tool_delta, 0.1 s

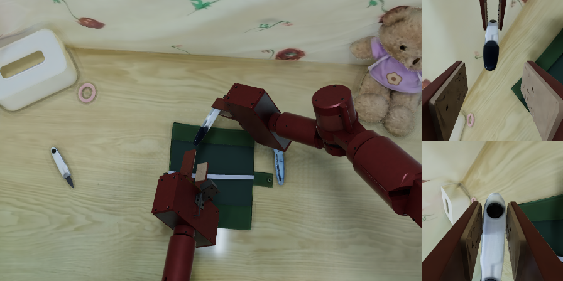R 23 961 257, -67 65 37, 51 76 -41, 16. L -29 930 138, 12 42 90, 51 75 -42, 38. Camera 1106, 0 98 19, 100 0 0

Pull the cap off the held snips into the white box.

R501503499499500501484 L501497515497499501499
